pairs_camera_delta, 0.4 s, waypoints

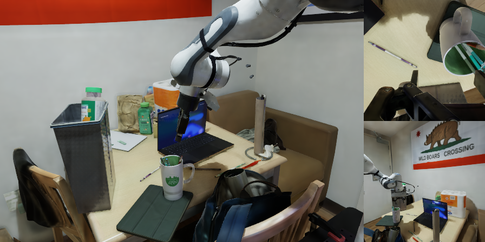R -12 55 907, -26 90 36, -2 37 -93, 76. Camera 621, -4 -93 -36

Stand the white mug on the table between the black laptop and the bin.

position x=-24 y=+90 z=+28 rotation rx=-0.4 ry=+0.1 rz=-0.3 grip=-40
